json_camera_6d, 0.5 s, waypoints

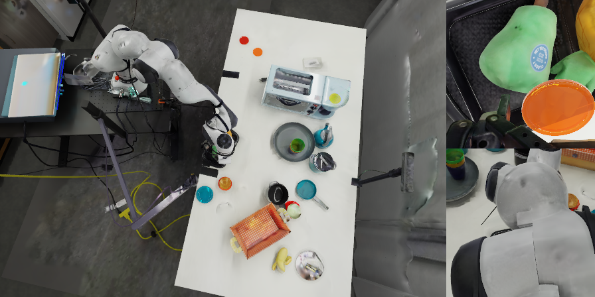R 14 21 1434, 2 16 99, 72 -69 9, 88. Camera 1438, 0 -26 -96
{"arm": {"position": [0.014, 0.021, 1.434], "rotation": [-0.699, -0.704, 0.126, 0.715, -0.693, 0.094], "gripper": 0.088}}

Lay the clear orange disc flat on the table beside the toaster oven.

{"arm": {"position": [0.018, 0.025, 1.435], "rotation": [-0.699, -0.699, 0.150, 0.714, -0.693, 0.098], "gripper": 0.088}}
